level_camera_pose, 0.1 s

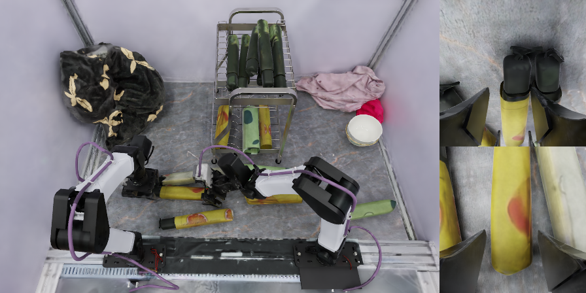R -72 930 364, -83 56 4, 5 1 100, 65. L -254 915 368, -11 99 -1, 6 2 100, 51. Camera 962, -2 86 51, 100 2 0
R482733341417556504505501600065 L437729342489599499506502600051

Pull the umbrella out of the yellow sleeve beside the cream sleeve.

R482736341417555506507501600065 L436735342489599500506500600052
